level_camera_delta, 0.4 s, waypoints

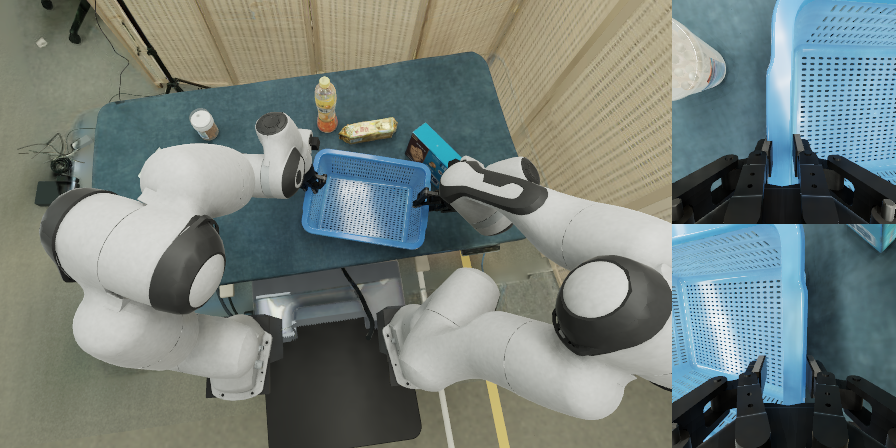R 242 974 359, -49 87 9, 85 50 -15, 35. L -85 972 414, 17 98 -3, 97 -18 -17, 17. Camera 1078, -1 95 30, 100 1 0

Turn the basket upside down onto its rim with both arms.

R500495500500500501482 L499496499500501499515
